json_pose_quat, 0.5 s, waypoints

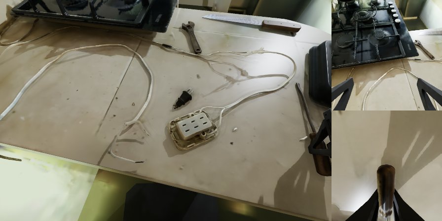R 296 -278 13, 0 -1 -100, 27 96 -1, 19. L 538 263 266, 76 -32 -57, -38 -92 0, 99. Base. Camera 216 24 304, 51 1 -86, 0 -100 -1
{"right": {"position": [0.296, -0.278, 0.013], "rotation": [0.000, -0.136, -0.991, 0.005], "gripper": 0.019}, "left": {"position": [0.538, 0.263, 0.266], "rotation": [0.091, 0.868, -0.173, 0.456], "gripper": 0.099}, "base": [0.000, 0.000, 0.000]}

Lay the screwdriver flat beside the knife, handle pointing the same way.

{"right": {"position": [0.284, -0.280, 0.060], "rotation": [0.021, -0.134, -0.991, 0.012], "gripper": 0.000}, "left": {"rotation": [0.092, 0.868, -0.174, 0.457]}}
